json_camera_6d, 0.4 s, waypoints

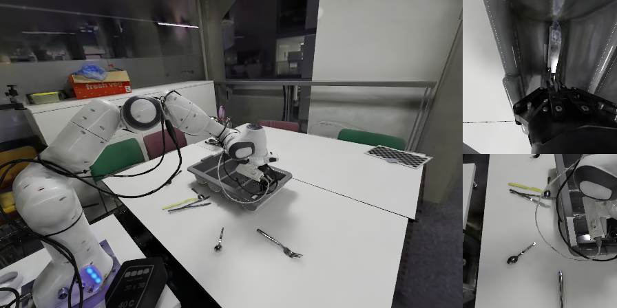R 158 171 993, 19 84 51, -69 -26 67, 9. Camera 650, -7 -90 -42
{"arm": {"position": [0.158, 0.171, 0.993], "rotation": [-0.695, 0.481, -0.534, -0.694, -0.258, 0.672], "gripper": 0.009}}

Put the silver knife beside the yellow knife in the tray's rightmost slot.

{"arm": {"position": [0.169, 0.176, 0.998], "rotation": [-0.674, 0.508, -0.536, -0.709, -0.244, 0.662], "gripper": 0.000}}
